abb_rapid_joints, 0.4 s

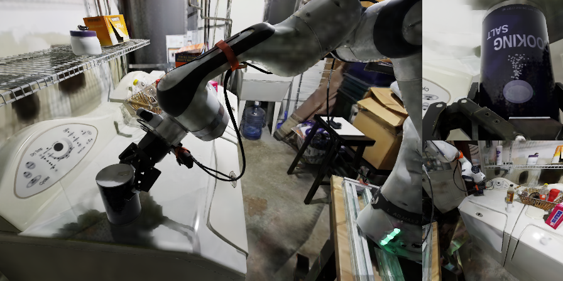R joints 5 35 24 -99 62 160 -96, 696 375 88, 35 68 -65, -89 46 0, 83. Camera 345 625 468, 34 -79 -52, -90 -43 5
MoveAbsJ [4.6,34.6,24.5,-98.9,62.1,160.3,-96.5], vmax, fine, tool0;
g_MoveTo 83.4;

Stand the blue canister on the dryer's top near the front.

MoveAbsJ [4.0,30.8,24.3,-100.7,61.5,158.6,-94.5], vmax, fine, tool0;
g_MoveTo 43.6;
